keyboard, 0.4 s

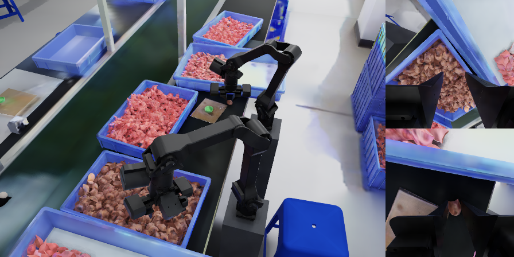R 168 943 1216, 2 96 26, 100 0 -7, 20. L -107 797 507, -15 99 -5, -84 -15 -52, 43. Camera 968, -1 68 73, 100 1 0

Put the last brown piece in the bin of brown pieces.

R> a19 r56 s38 q7 x20 L> x1
